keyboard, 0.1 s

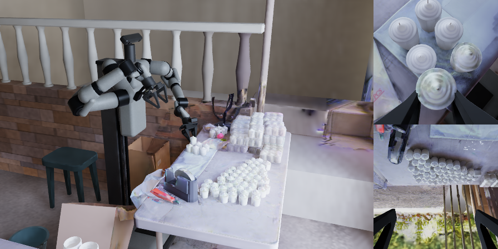R -116 457 1542, 54 82 -19, 34 -1 94, 89. L 33 777 1873, 27 77 -58, -91 1 -41, 34. Camera 830, 0 34 94, 100 0 0

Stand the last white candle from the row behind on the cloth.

L> d2 f5 w1 x7
